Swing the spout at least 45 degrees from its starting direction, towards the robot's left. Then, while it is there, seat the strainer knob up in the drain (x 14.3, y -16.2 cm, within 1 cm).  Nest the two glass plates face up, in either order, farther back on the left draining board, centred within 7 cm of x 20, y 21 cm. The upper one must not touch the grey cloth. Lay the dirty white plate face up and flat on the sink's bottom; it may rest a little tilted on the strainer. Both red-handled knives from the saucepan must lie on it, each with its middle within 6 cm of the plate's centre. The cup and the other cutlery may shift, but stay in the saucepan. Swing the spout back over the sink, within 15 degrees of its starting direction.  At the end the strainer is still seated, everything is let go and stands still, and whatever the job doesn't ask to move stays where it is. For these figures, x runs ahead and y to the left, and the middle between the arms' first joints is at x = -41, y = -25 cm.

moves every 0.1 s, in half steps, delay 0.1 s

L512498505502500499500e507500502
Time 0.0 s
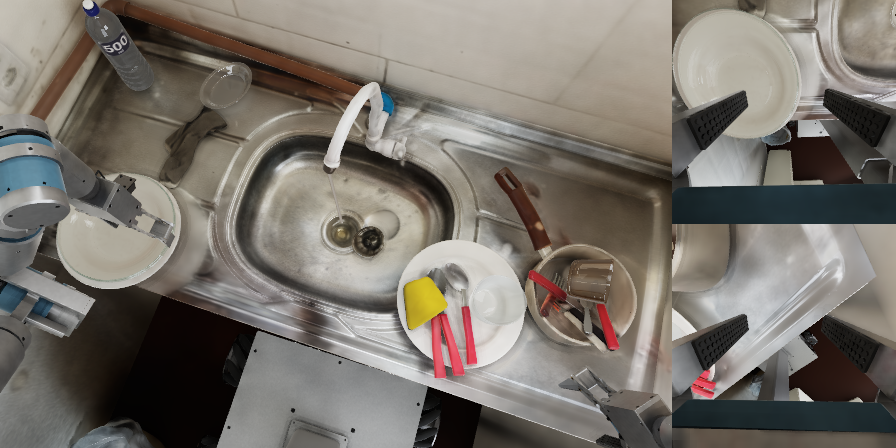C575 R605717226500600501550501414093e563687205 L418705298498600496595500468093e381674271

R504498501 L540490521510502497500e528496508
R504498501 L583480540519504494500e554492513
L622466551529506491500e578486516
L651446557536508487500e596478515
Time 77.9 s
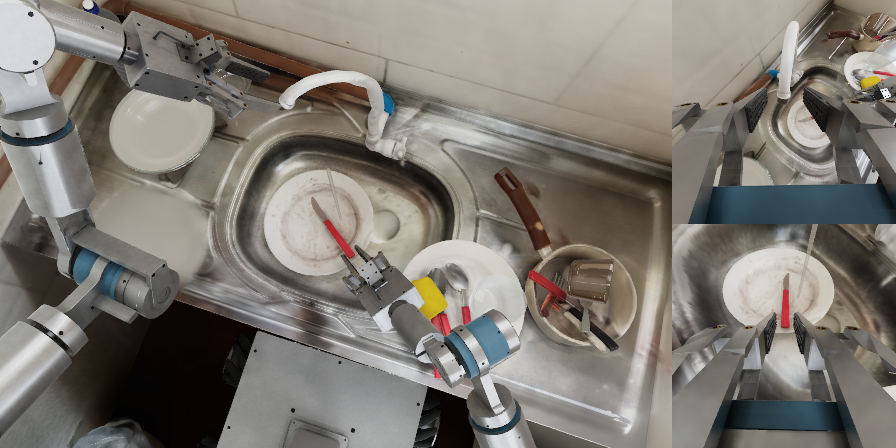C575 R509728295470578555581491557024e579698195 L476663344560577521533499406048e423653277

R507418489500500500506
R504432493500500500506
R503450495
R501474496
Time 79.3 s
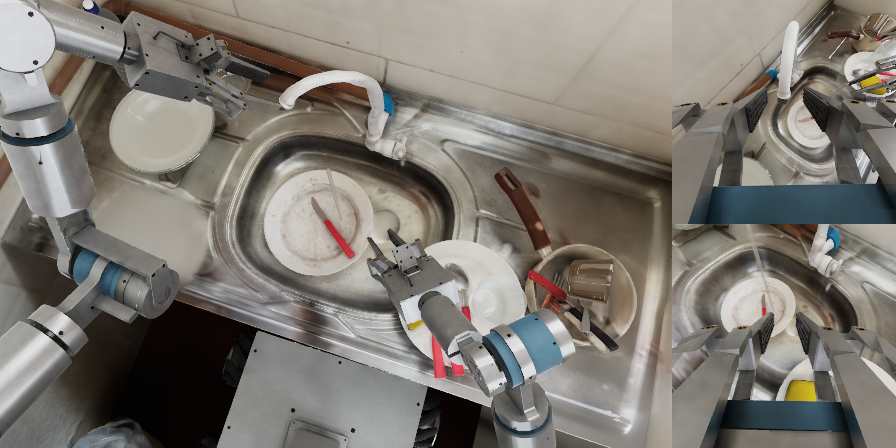C575 R523706299480578559594499533031e577690205 L476663344560577521533499406048e423653277

R594466526491558519500e489480520
R600468520490564522500e488476522
R602468511490566524500e487476521
R601470503491570526500e487474521
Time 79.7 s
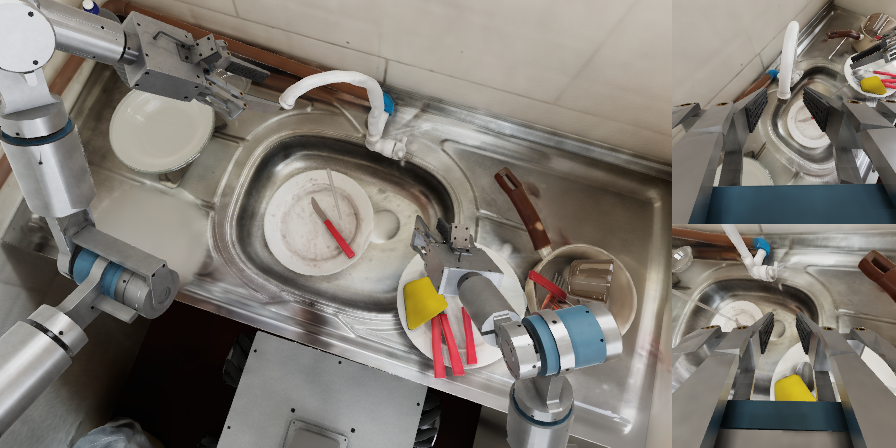C575 R544699304495581559598516486031e575686209 L476663344560577521533499406048e423653277

R598474493490574528500e487474521
R595478482490574530500e485474521
R586482472490574530500e487474519
R575486465490574530500e489472518
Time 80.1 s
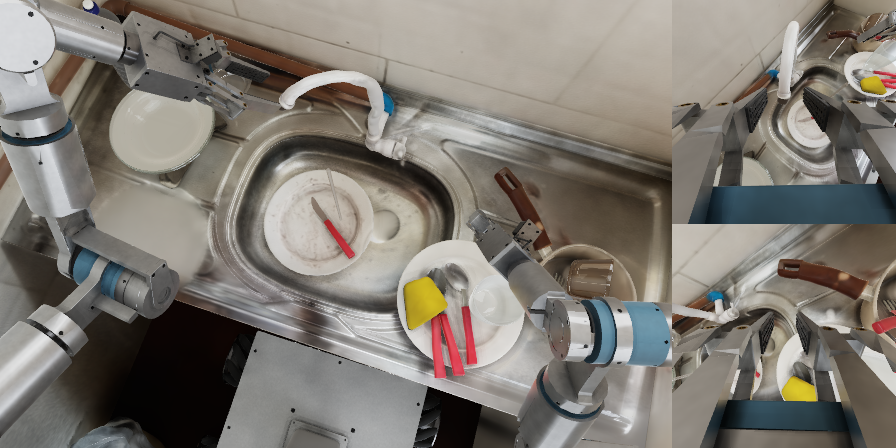C575 R566694301508585551568533435031e572680213 L476663344560577521533499406048e423653277

R568488461490572530500e489474518
R556494456490568530500e488474516
R544496453489566526500e489476514
R534498452489562524500e489476514
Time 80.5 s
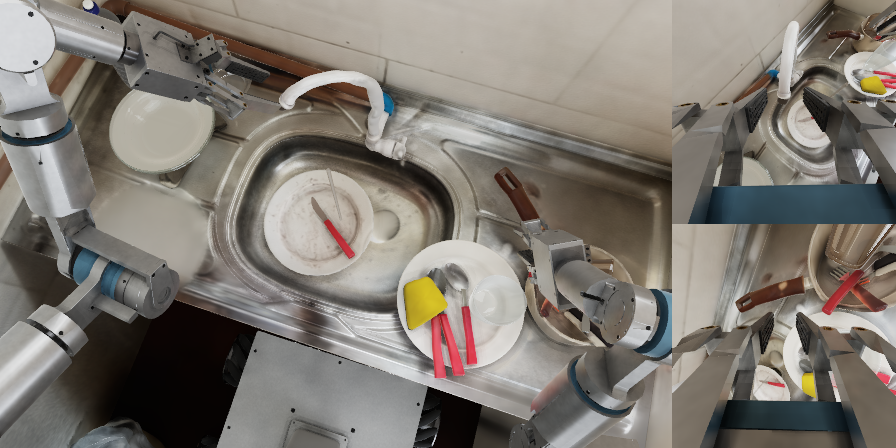C575 R580692292513592538515536408031e570675217 L476663344560577521533499406048e423653277

R524498455490554522500e491478511
R517500459489548520500e493480511
R511500466491540517500e494484508
R506498471493532512500e495488506
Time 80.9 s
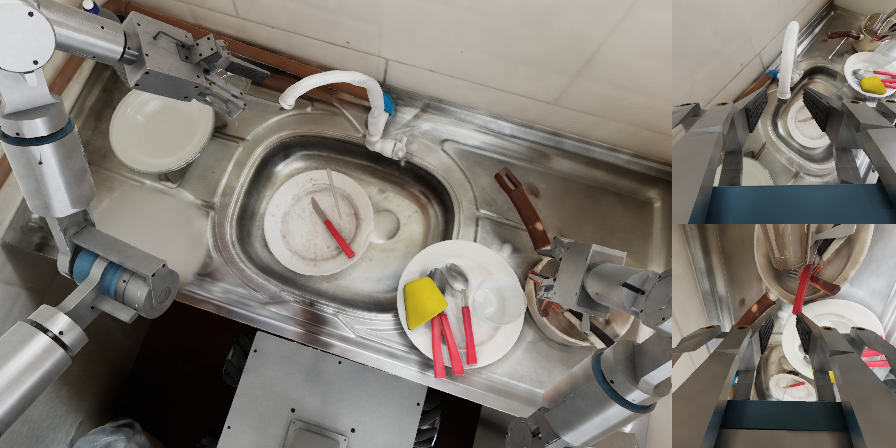C575 R585692283511596525471527408031e568670219 L476663344560577521533499406048e423653277

R504498478494524508500e495492504
R500500487497512505500e497494503
Re500498500
hold
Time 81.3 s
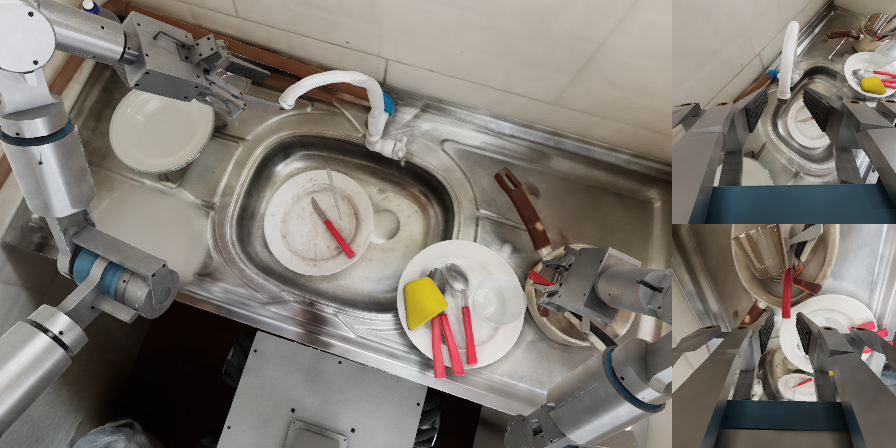C575 R586692279509597521456522413031e567668220 L476663344560577521533499406048e423653277

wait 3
R502512501494498502500
R505524503489498503500
R507526504489498503500
R506520505490498503500
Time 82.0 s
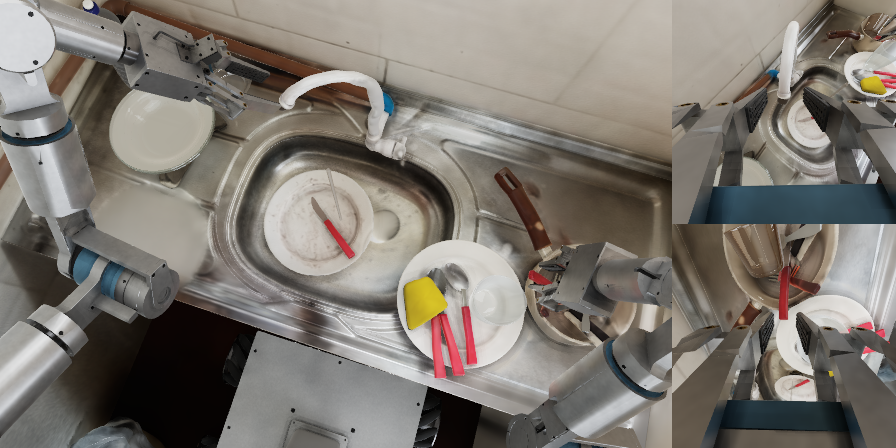C575 R586696279506599516457517411031e568668221 L476663344560577521533499406048e423653277

R505520503493498504500
R505524503493498504500e519502501
R502520501494500502500e518504499
R502516501
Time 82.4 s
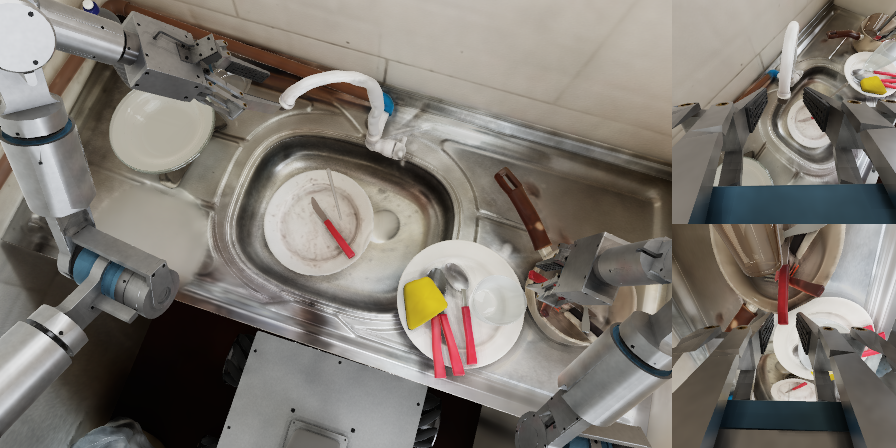C575 R587700280503599510457510410031e570667221 L476663344560577521533499406048e423653277

R502518501
R501520502
R501518502
R500510500500500500469
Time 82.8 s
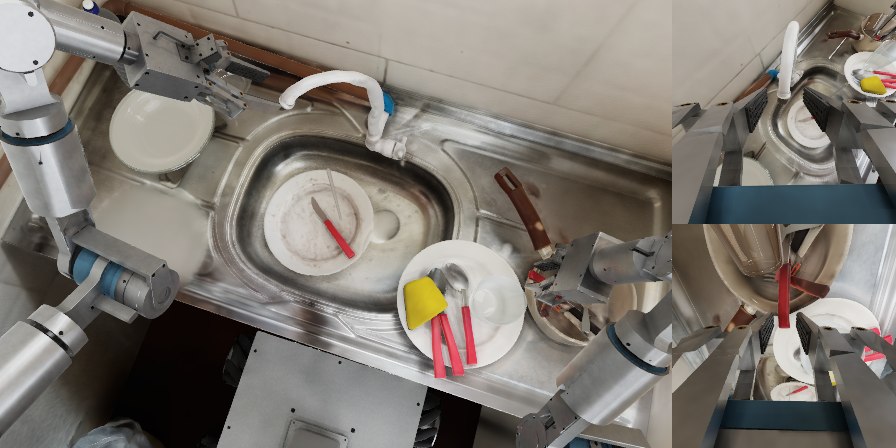C575 R587704280503599510457510410031e571669220 L476663344560577521533499406048e423653277

R500504500500500500469
R500500500500500500482
R500500500500500500484
R498500501500500500484
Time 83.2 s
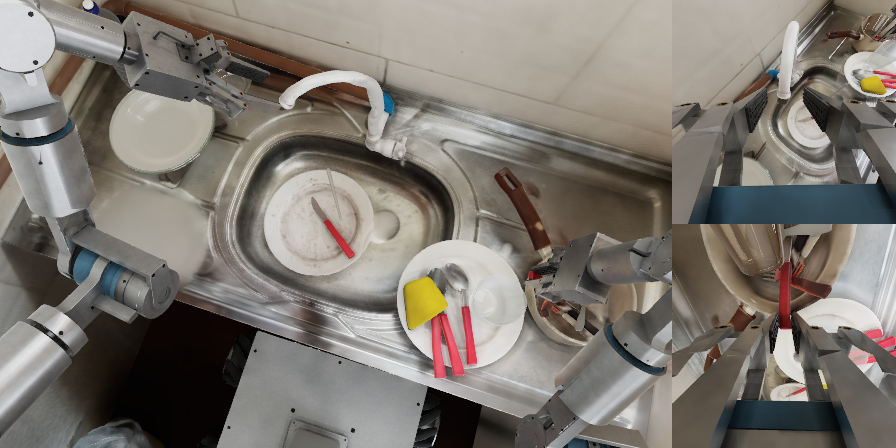C575 R587705280503599510457510410017e571669220 L476663344560577521533499406048e423653277

R500500500500500500484
R493494504
R483486507
R474476512506504500490
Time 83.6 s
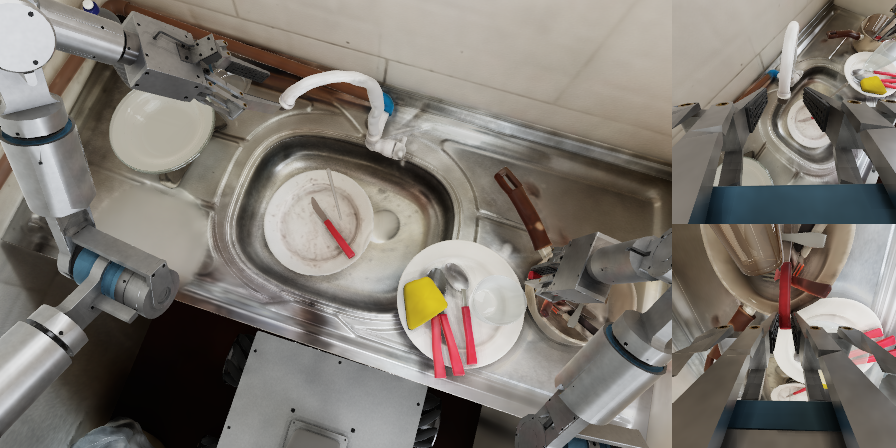C575 R587704281504599510457510410017e571669220 L476663344560577521533499406048e423653277

R468470518512510498490e490496501
R464468519514512498490e488498502
R466468519514510498490
R462466520514512498490
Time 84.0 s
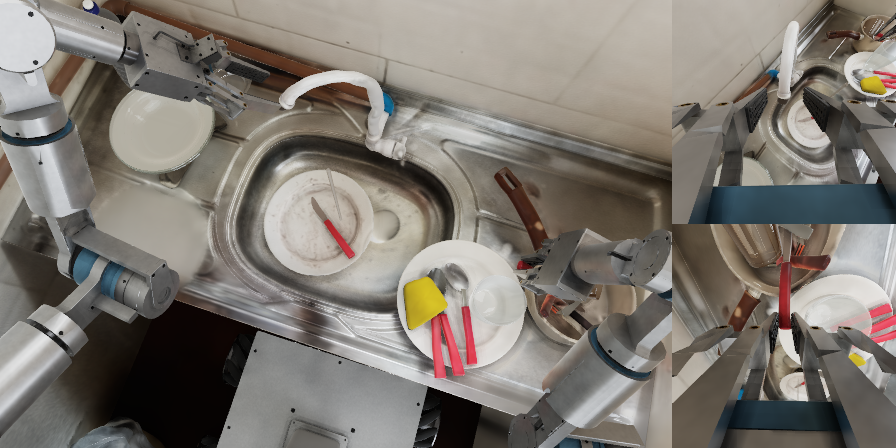C575 R580698284505598517450517415017e567668220 L476663344560577521533499406048e423653277

R458462521516514497490
R452458521520514492490
R448456520522516489490e471502494
R452444506520508484490e483498499
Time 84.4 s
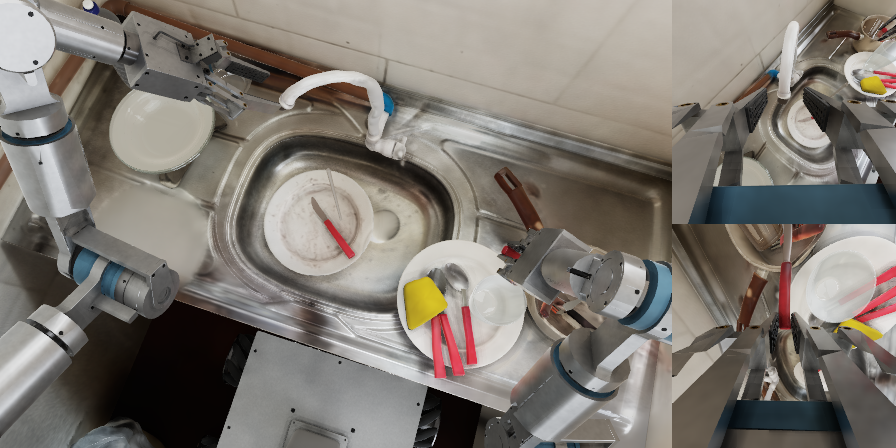C575 R570689289512595529442531425017e559667220 L476663344560577521533499406048e423653277

R462436491518500476490
R482444480514488477490
R500456473506476479490
R510474478502472485490
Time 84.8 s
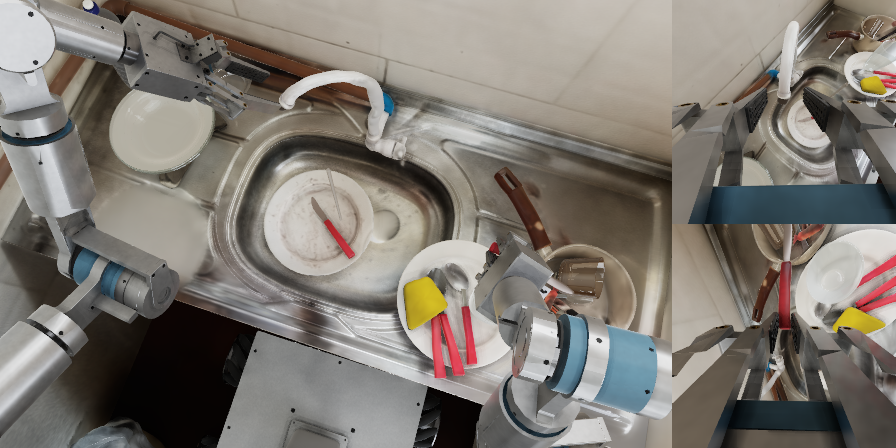C575 R563678287524588541449547428017e556667220 L476663344560577521533499406048e423653277

R511484486501468489490
R511486488500468492490
R511488486500468492490
R511488486502468491490
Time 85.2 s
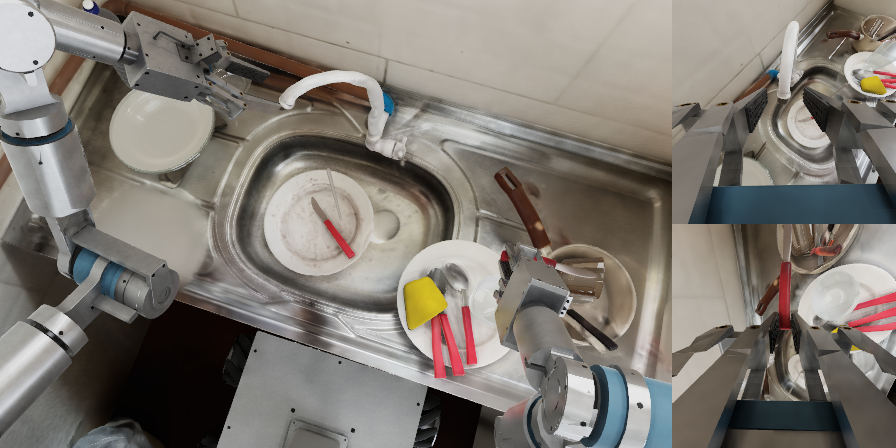C575 R566673283522585548475552418017e563668221 L476663344560577521533499406048e423653277

R511488488500468492490
R511488488500466492490
R511486486500466492490
R509490489500474492490
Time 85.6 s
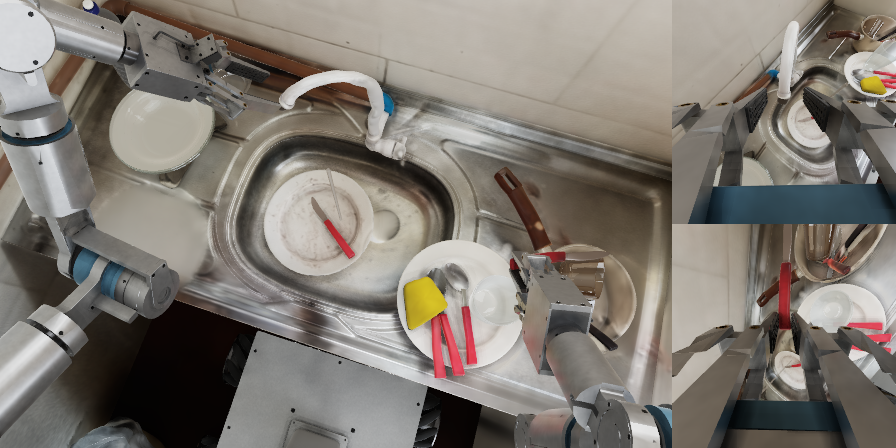C575 R568671280514584552501553415017e570669221 L476663344560577521533499406048e423653277

R508492491500478494490
R503494495501488498490
hold
hold
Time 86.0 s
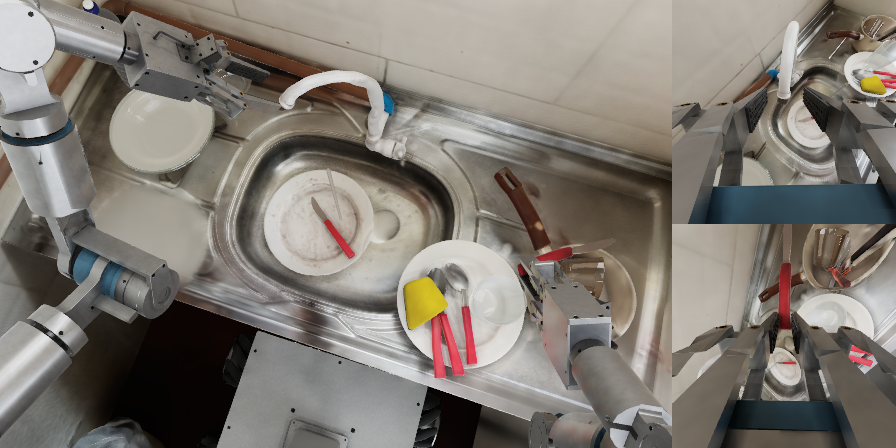C575 R570669279510583554513553416017e574668221 L476663344560577521533499406048e423653277

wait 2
R493504506499494496490e500502500
R476516524498478486490e496508495
R449532545496456472490e493518490
R417554556493436464490e490526486
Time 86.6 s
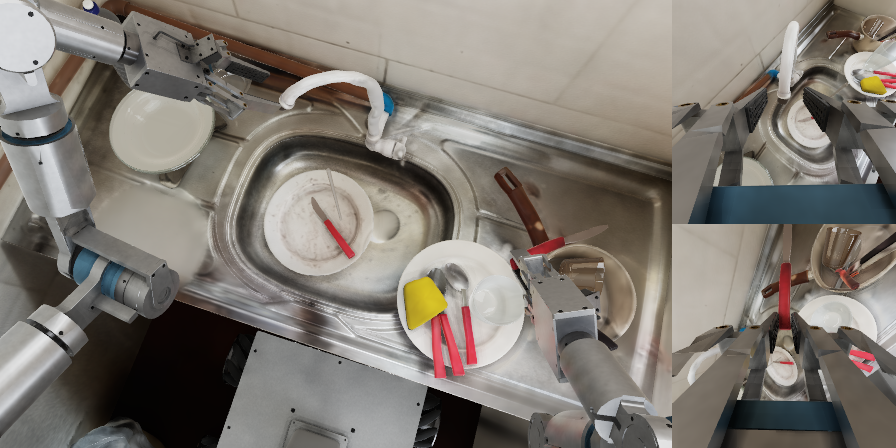C575 R566671283510583555528551419017e574670220 L476663344560577521533499406048e423653277

R386578559492424461490e490532482
R363600550492416461490e489536478
R347622533490410466490e489538476
R341640512489412470490e489536476
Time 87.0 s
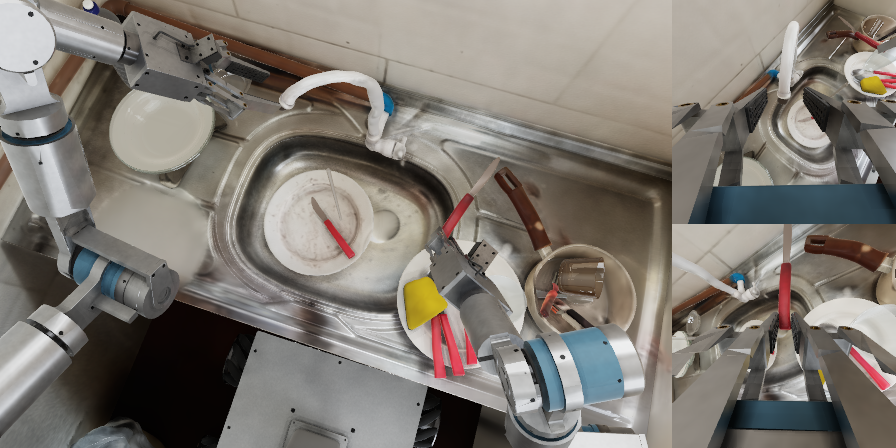C575 R540689294501584554582530452017e571676217 L476663344560577521533499406048e423653277

R347644492489418476490e491534476
R365636474491428484490e491530478
R390618466493442490490e494526479
R420592470492458494490e493518485
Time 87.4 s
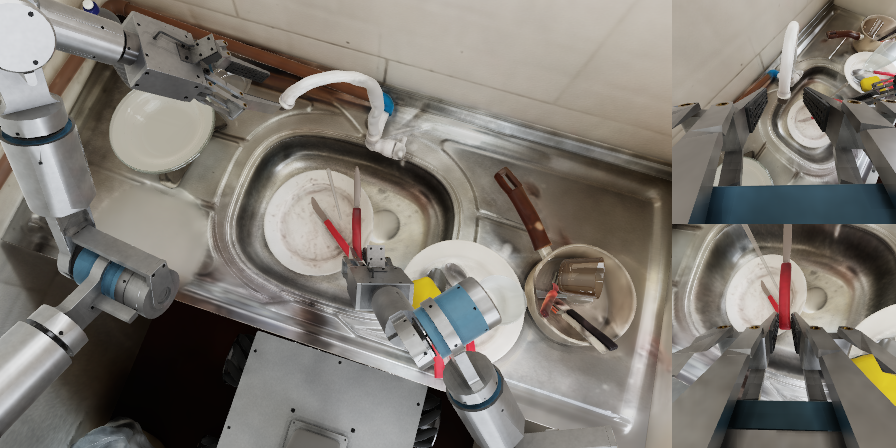C575 R509719292486589544599512507017e570683212 L476663344560577521533499406048e423653277

R454554480495478497490e496508493
R485518492499494498490e499504498
R498502499
hold
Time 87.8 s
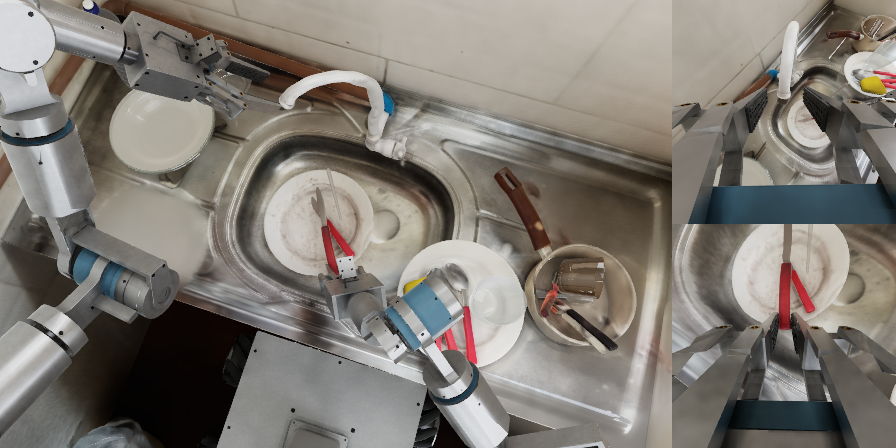C575 R500729288482590539597510521017e569685210 L476663344560577521533499406048e423653277

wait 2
R499506504494490500490
R500512508489480499490
R502514512489476499490
R502516512487472498490
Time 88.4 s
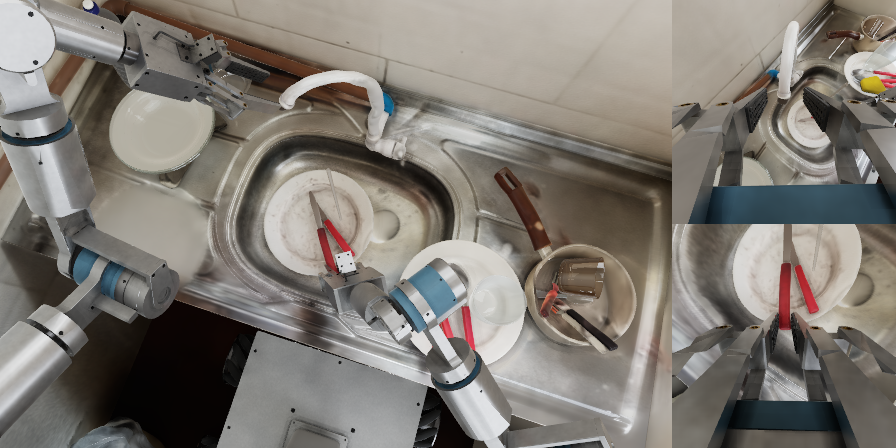C575 R500731289479592532594511531017e569682212 L476663344560577521533499406048e423653277

R502514512487476498490
R501510510489482499490e481478514
R500510506494488500490e480490504
R499512502496494499490
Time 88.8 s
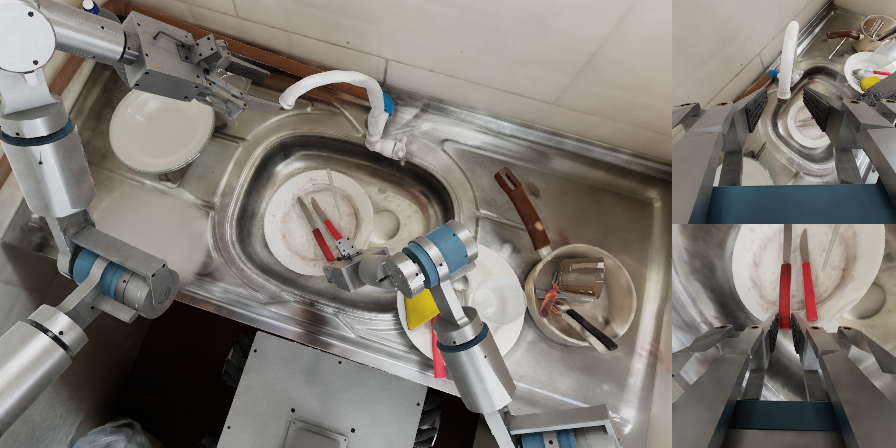C575 R501734291476595520588513545017e567677216 L476663344560577521533499406048e423653277

R499512502
R499512502
R500508500500500500514
R499502498500500500511
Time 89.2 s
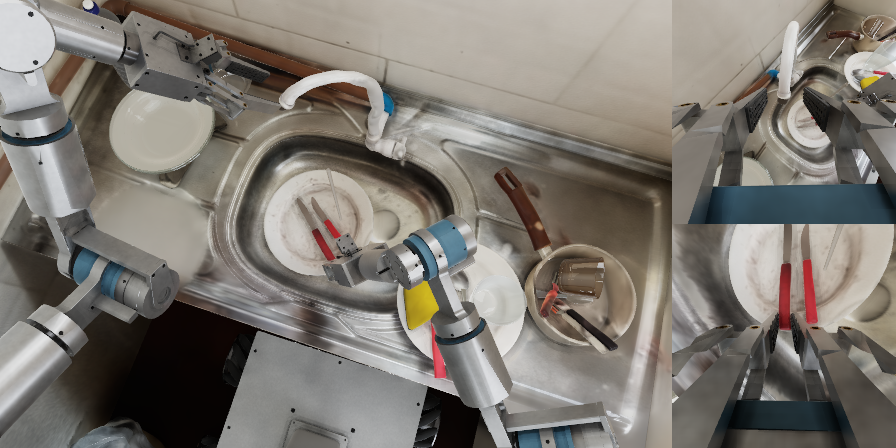C575 R501736292476595519587513547017e566677217 L476663344560577521533499406048e423653277

R500500500500500500509
hold
hold
hold
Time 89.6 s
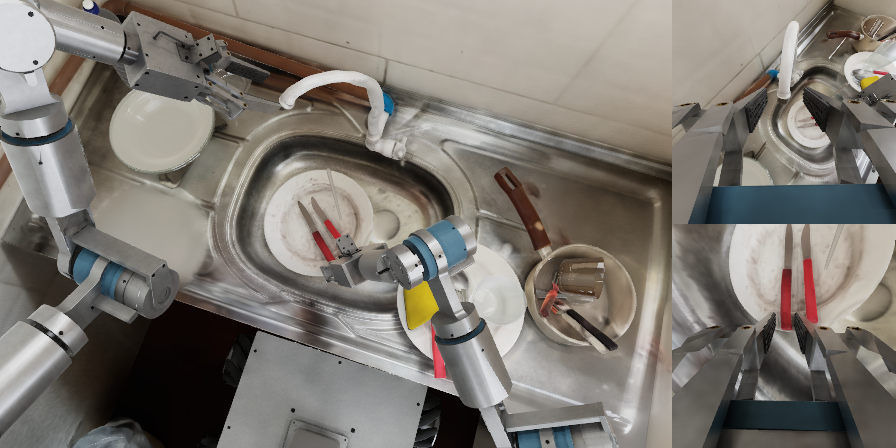C575 R500736292475595519587513547026e566676217 L476663344560577521533499406048e423653277

R503480497
R508460493
R514436492501498502505
R516420489501498502505e498484509
R537418483507498502509e516502499
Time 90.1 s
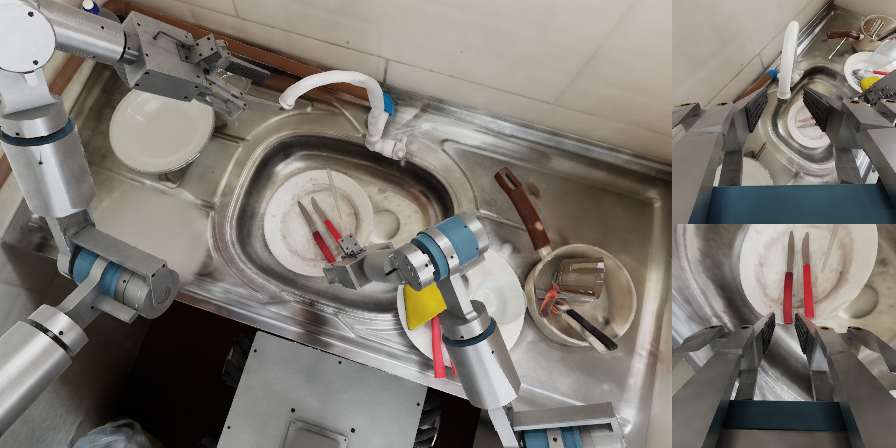C575 R503727290475595518587514548028e568675218 L476663344560577521533499406048e423653277

R554418478511498507507
R566428476511498509510
R570434475513496509507
R559450480511496507507
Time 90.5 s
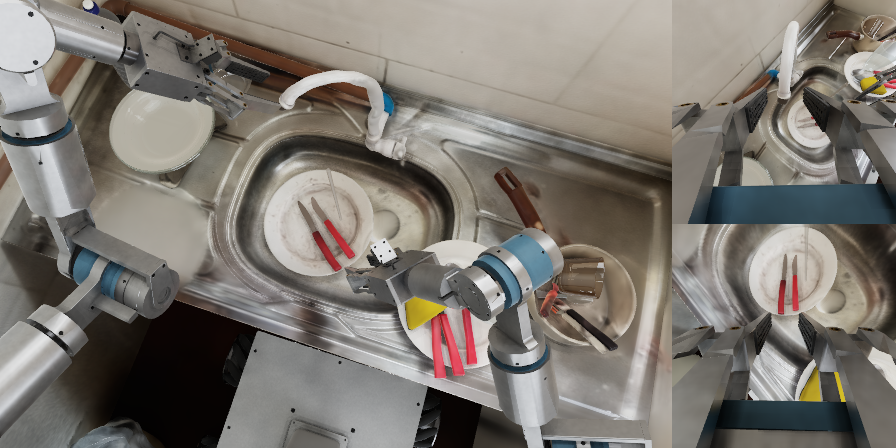C575 R514709285470592525585514551039e576677217 L476663344560577521533499406048e423653277

R543462485508498506500e516518483
R523480493505500503500e497514489
R504498499
hold
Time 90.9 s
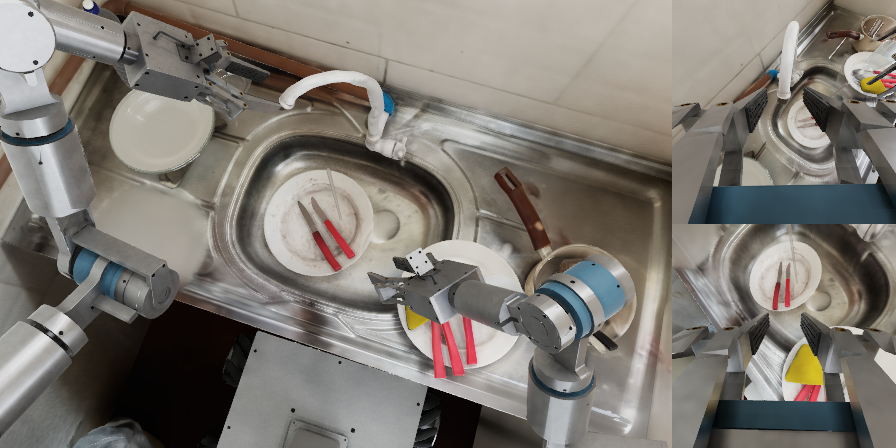C575 R522702283466589529584515552044e581679214 L476663344560577521533499406048e423653277

hold
hold
L509508502
L518516505
L520518504
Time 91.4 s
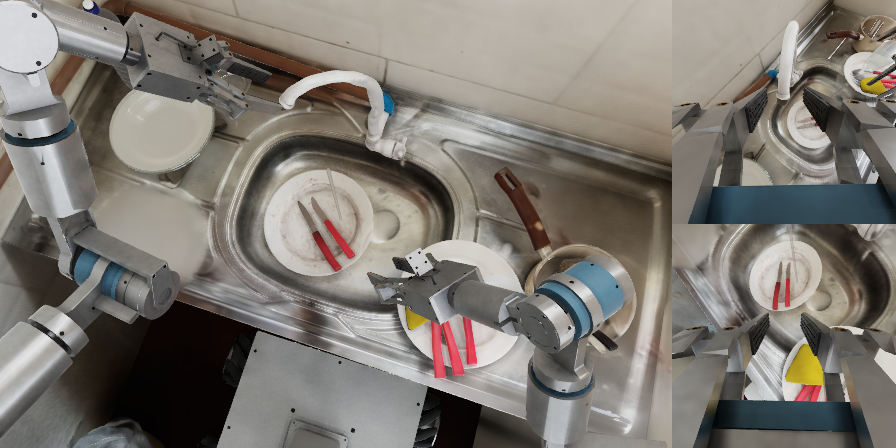C575 R522702283466589529584515552044e581679214 L477664344561577521533499406048e423653276

L522518504e478518503
L523518506e472520504
L509512503
L509512503500498500488
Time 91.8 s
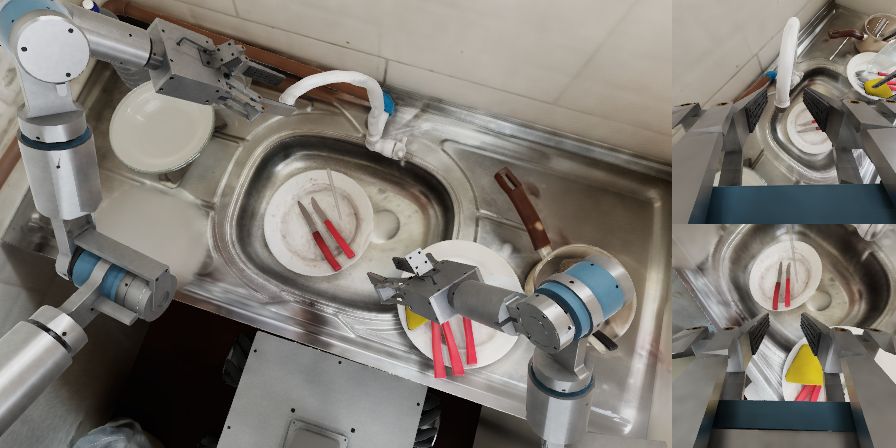C575 R522702283466589529584515552044e581679214 L482668345560577521533499406048e421656276

L516518504500498500488
L520520502500498500492e484516501
L520518504e480516502
L518520505
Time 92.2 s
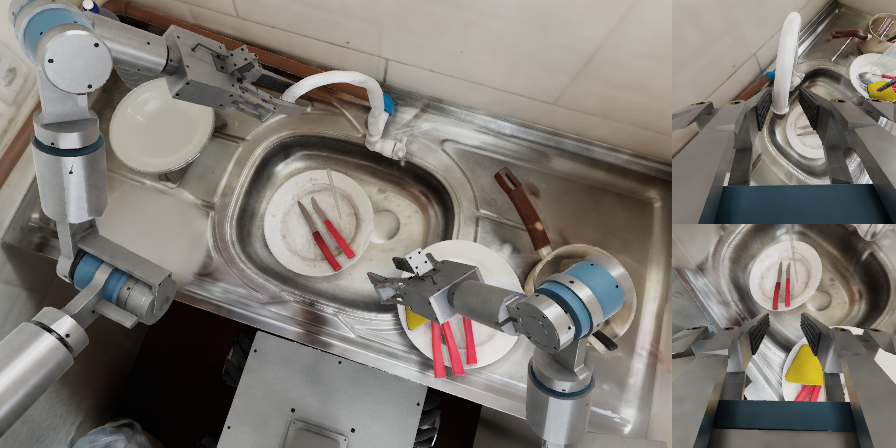C575 R522702283466589529584515552044e581679214 L486671346560577521535499406037e420658276

L518520505
L509512502
L507504489500490500500e490520495
L510502478500482500500e494532487
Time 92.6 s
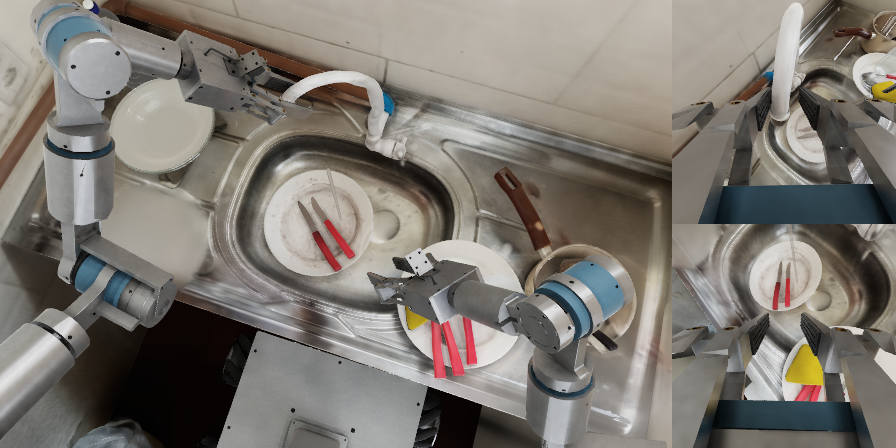C575 R522702283466589529584515552044e581679214 L488674347560577523537499407037e419660275

L509506474500484500500
L509504474500484500500
L511502474500482500500
L511502476501482502500e497522490
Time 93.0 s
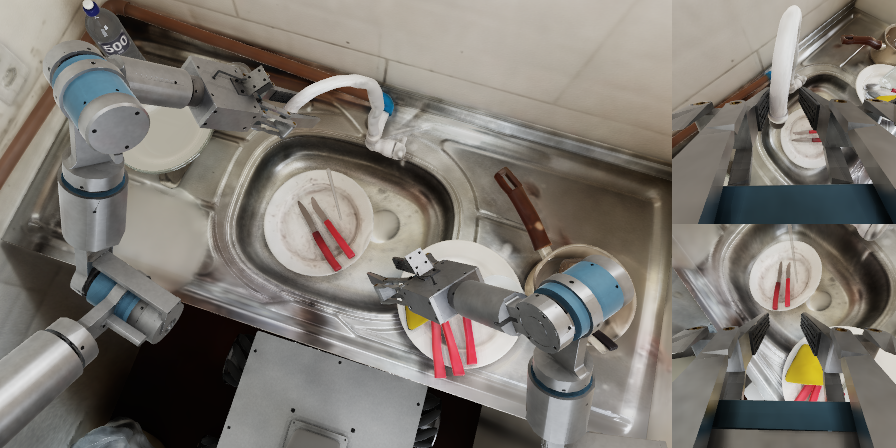C575 R522702283466589529584515552044e581679214 L490674342556576531549499413037e421666272

L513502475501484502500e488518495
L510500476502484499500
L506500486500490500500
L509502487500490500500
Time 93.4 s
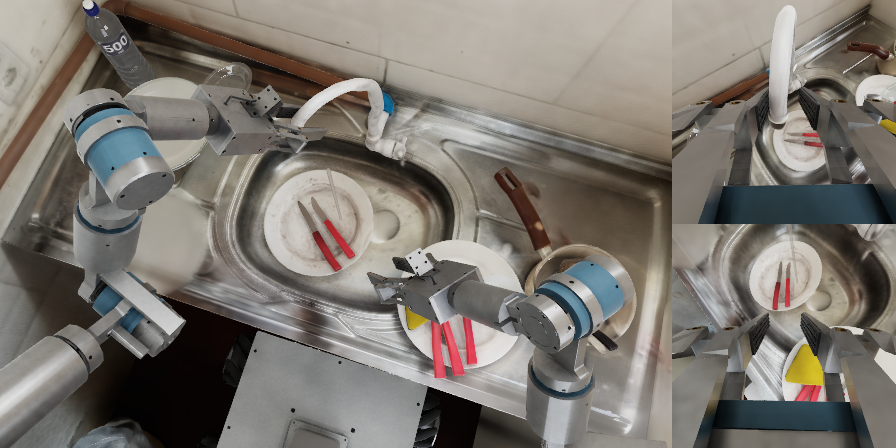C575 R522702283466589529584515552044e581679214 L493674337552576538559499420037e421670270

L513500481500484500500e492504502
L516500476500482500500e489500505
L512500478501484502500
L509500487501492502500
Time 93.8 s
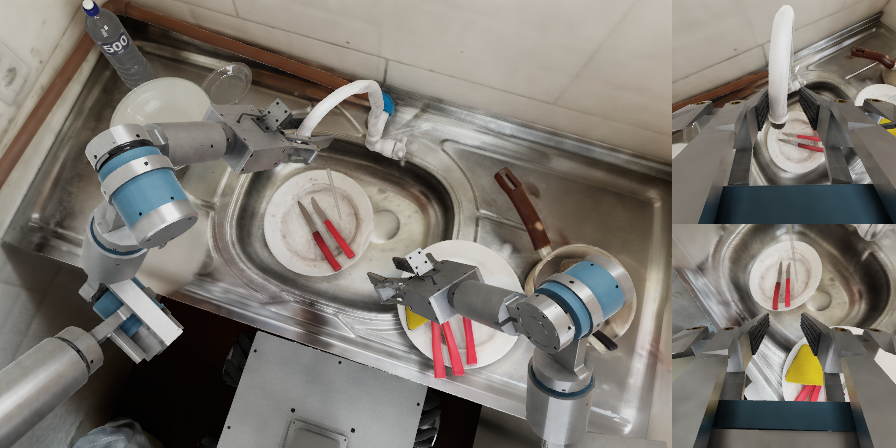C575 R522702283466589529584515552044e581679214 L495674334548577543568499427037e421671270

L511500488500490500500
L516500485500484500500e498492507
L520498482500482500500e497488511
L518498482502484501500
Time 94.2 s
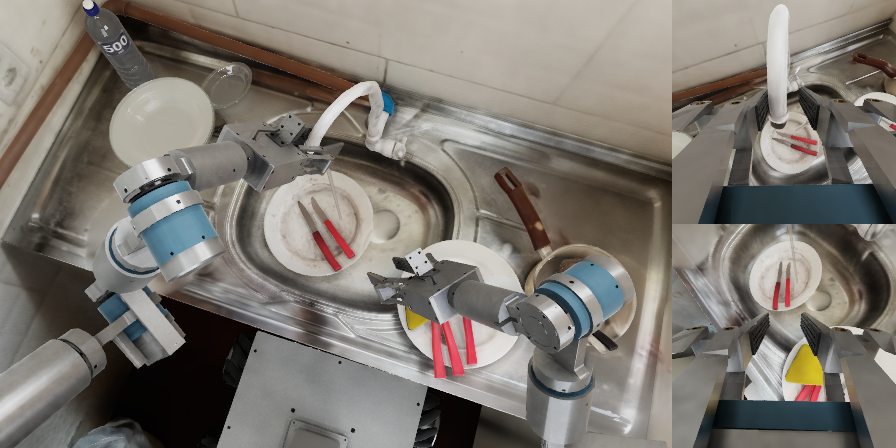C575 R522702283466589529584515552044e581679214 L498674330542577548576499436037e424670269

L511500488501492502500
L512500490500490500500
L519498486500482500500e505480511
L522498483500482500500e505472515
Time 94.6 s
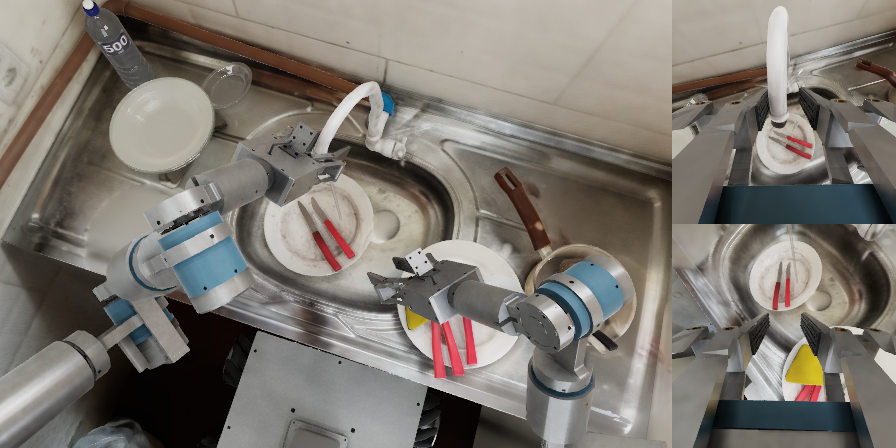C575 R522702283466589529584515552044e580679214 L501673328537576552582499442037e427669269

L519498486501486502500
L503476474501490502509
L487452458500494500509
L479434450500498500513e506450521
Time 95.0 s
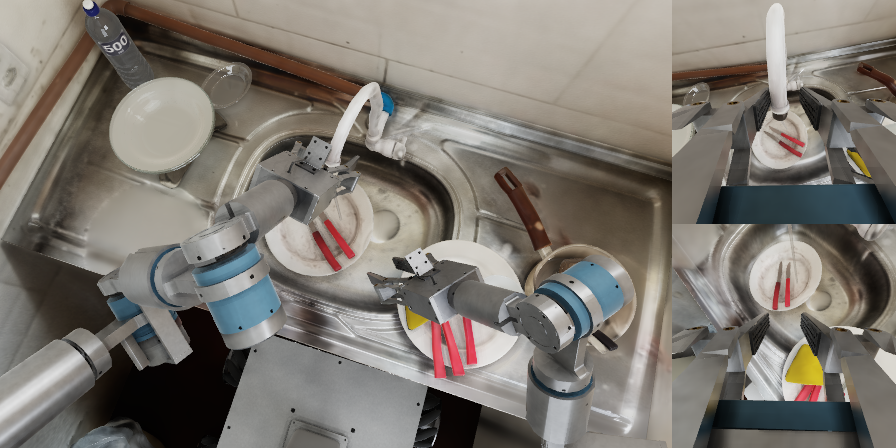C575 R522702283466589529584515552044e580679214 L503671322530577556588500453041e431663270

L473424444500500500508e504438526
L474436456502502501508
L484452467502502499505
L491474484
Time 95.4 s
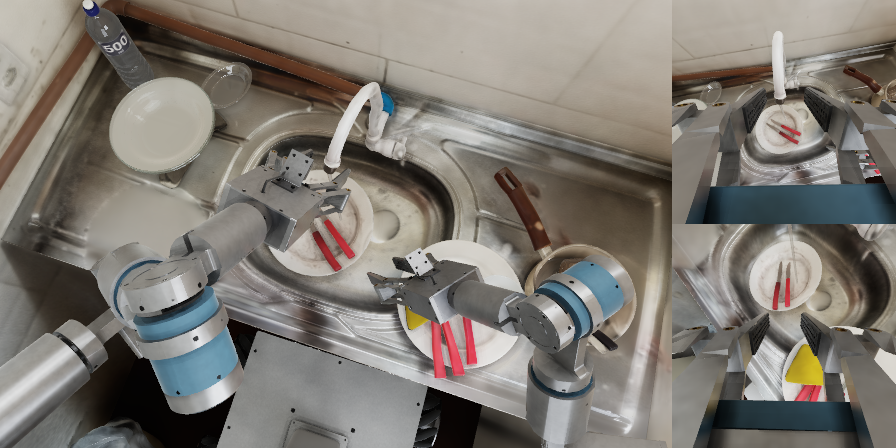C575 R522702283466589529584515552044e580679214 L498657312530577556588500453052e433653273

L499494496e493490506
Le492492507
hold
hold
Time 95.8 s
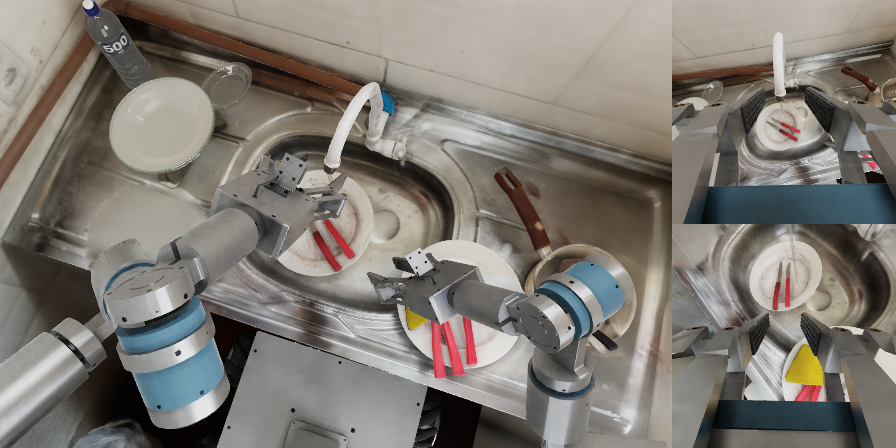C575 R522702283466589529584515552044e580679214 L497655310530577556588500453053e434651274

hold
hold
hold
hold
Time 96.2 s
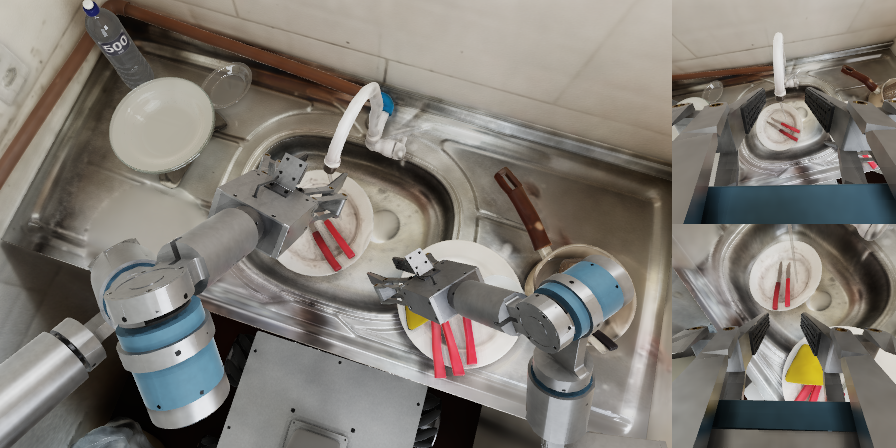C575 R522702283466589529584515552044e580679214 L497655310530577556588500453053e434651274

hold
hold
hold
hold
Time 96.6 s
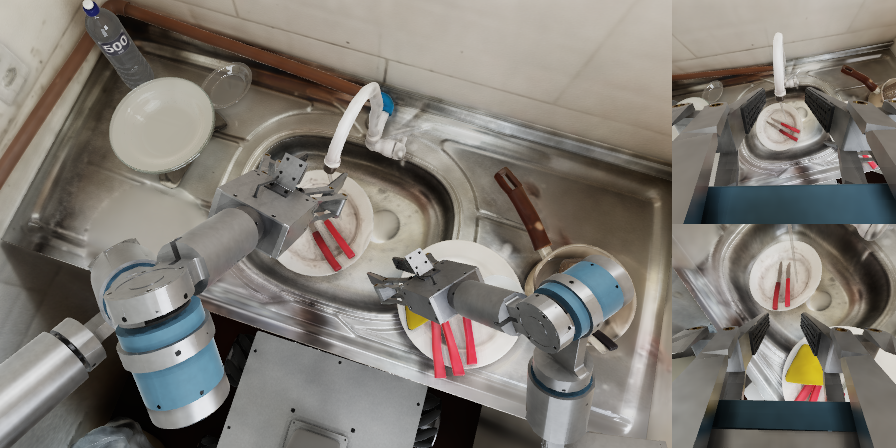C575 R522702283466589529584515552044e580679214 L497655310530577556588500453053e434651274

hold
hold
hold
hold
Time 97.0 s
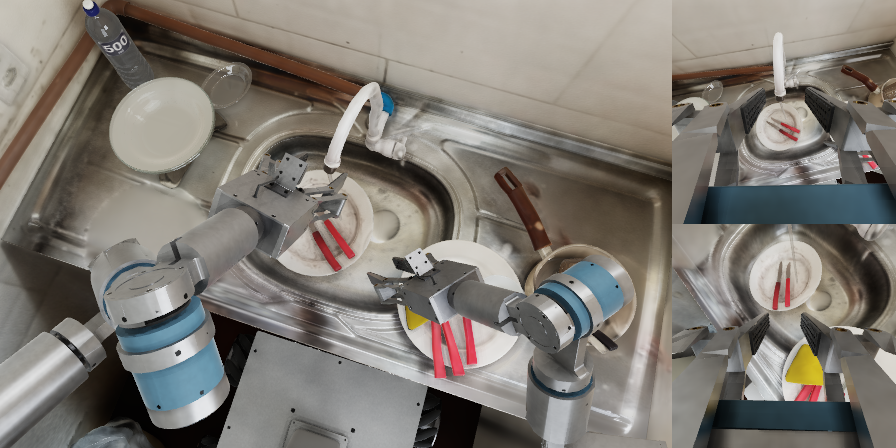C575 R522702283466589529584515552044e580679214 L497655310530577556588500453053e434651274

done
